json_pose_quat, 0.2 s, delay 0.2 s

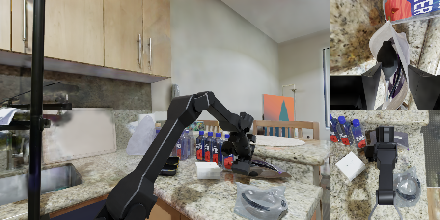R 603 32 72, 66 11 -74, 73 11 67, 38. Camera -113 -290 294, 63 78 2, 78 -63 -2
{"arm": {"position": [0.603, 0.032, 0.072], "rotation": [0.232, 0.607, 0.709, 0.274], "gripper": 0.038}}

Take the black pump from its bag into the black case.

{"arm": {"position": [0.614, 0.034, 0.058], "gripper": 0.053}}
